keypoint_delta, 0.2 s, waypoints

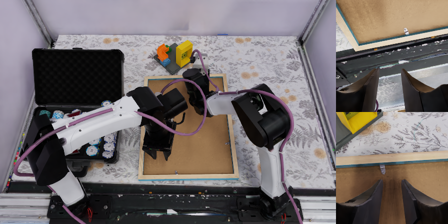R 101 877 660, 10 41 91, 99 -7 -8, 30. L -39 796 322, 12 99 1, 97 -12 -19, 33. Camera 929, -2 86 51, 100 2 0

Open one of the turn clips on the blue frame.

R496500502488494500479497507 L534523494484503503491498490
